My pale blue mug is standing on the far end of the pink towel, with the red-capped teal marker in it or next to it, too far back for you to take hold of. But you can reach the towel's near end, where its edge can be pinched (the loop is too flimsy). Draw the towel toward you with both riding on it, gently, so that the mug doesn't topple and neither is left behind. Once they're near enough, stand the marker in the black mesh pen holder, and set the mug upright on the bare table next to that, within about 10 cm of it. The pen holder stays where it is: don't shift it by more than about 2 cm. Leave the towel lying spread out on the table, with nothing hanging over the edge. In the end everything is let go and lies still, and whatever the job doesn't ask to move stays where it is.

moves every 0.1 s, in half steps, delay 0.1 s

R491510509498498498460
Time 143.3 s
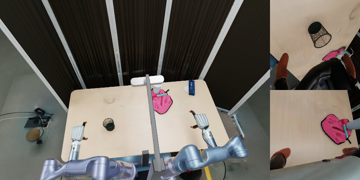C555 R597790383446575539500454589099e625720308 L400794364552575542494455589104e387718287

R482522518495496493460
R467534531491494489471
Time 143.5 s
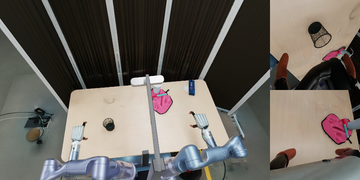C555 R596791383447576537498455589068e625720309 L400794364552575542494455589104e387718287

R460540538489492487491
R454544542489490489500
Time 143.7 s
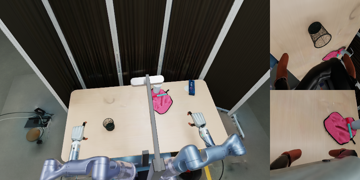C555 R593795387450580534494458591051e624721312 L400794364552575542494455589104e387718287

R473528525493494493500
R473528525493494493500
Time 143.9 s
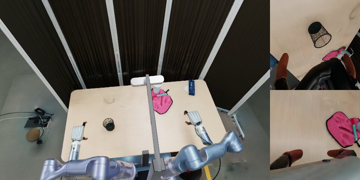C555 R589799390452582529490462592048e623722316 L400794364552575542494455589104e387718287

R468538535491494487500
R454544542489490487500
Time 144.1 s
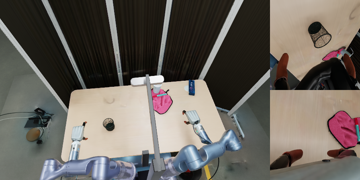C555 R587803393454585526487465593048e621723318 L400794364552575542494455589104e387718287

R467532531491492493500
R469532531491494491500
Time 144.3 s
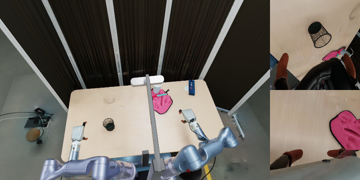C555 R583807396457588521482469593048e619724323 L400794364552575542494455589104e387718287

R464540537489494487500
R452544541489490487500
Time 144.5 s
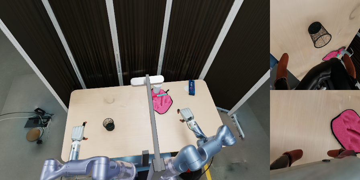C555 R580810400461590518479473594048e617725326 L400794364552575542494455589104e387718287

R467532531493492491500
R467532529491494491500
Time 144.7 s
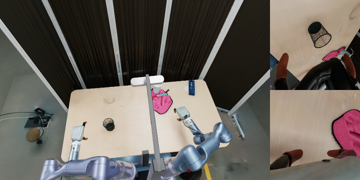C555 R576815403464592513475477594048e615726330 L400794364552575542494455589104e387718287

R464540535489494489500
R452544541489490489500
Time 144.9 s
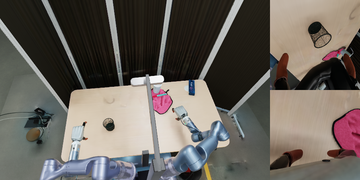C555 R573818406468594509473481594048e612728334 L400794364552575542494455589104e387718287

R467532529493492491500
R467532529493494491500
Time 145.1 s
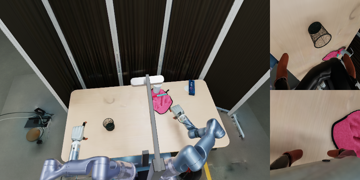C555 R569822410471596505469485594048e608729338 L400794364552575542494455589104e387718287

R464542537491494487500
R454548540489492489500
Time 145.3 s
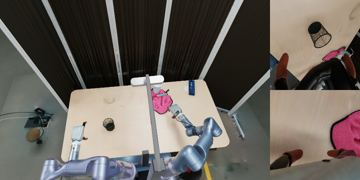C555 R567826413475597502467489594048e604731341 L400794364552575542494455589104e387718287

R467530525493494493500
R476528522494496495500
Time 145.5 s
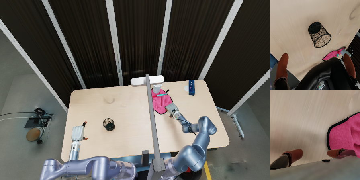C555 R563830417478598498464493593048e599733344 L400794364552575542494455589104e387718287

R479532524494496495500
R476532522495494493500
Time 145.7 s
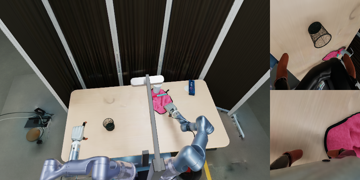C555 R561833419480598497463496593048e596735345 L400794364552575542494455589104e387718287

R478528516497496494500
R482522514
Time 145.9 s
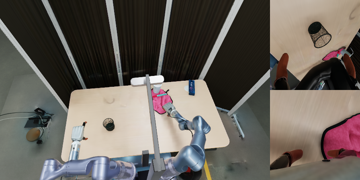C555 R559836422482598495462498592048e593738346 L400794364552575542494455589104e387718287

R489514507
R493510507498498498500
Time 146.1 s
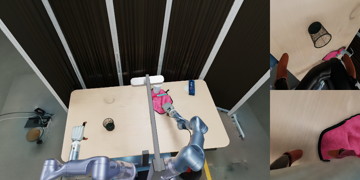C555 R558838423483598494462499592048e590740347 L400794364552575542494455589104e387718287

R493510507
R491512507
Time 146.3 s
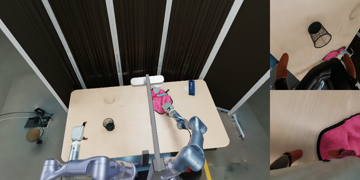C555 R558839424483598494462499592048e589740347 L400794364552575542494455589104e387718287

R491514507
R491512507
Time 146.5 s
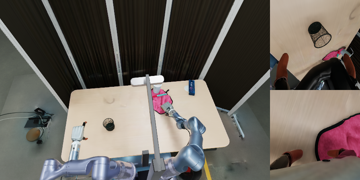C555 R557840424483598494462499592048e587742347 L400794364552575542494455589104e387718287

R491510507
R496508504
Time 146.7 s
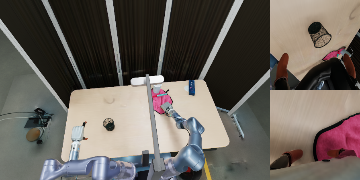C555 R556841425483598494462499592048e586743347 L400794364552575542494455589104e387718287

R498504500
hold
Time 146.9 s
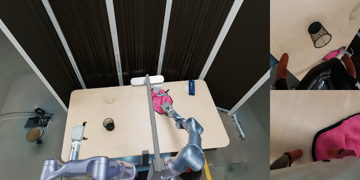C555 R556842426483598494461499592048e585744347 L400794364552575542494455589104e387718287

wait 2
R498508500
R496518500
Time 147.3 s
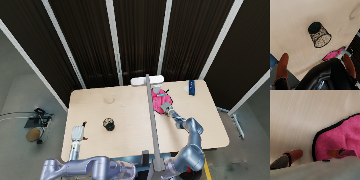C555 R556842426483598494461499592048e585744347 L400794364552575542494455589104e387718287

R496522500
R496520498
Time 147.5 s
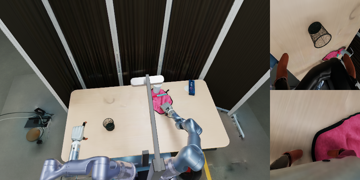C555 R556844426483598494462499592048e583746346 L400794364552575542494455589104e387718287

R496516496498496498460
R497516492496496498460
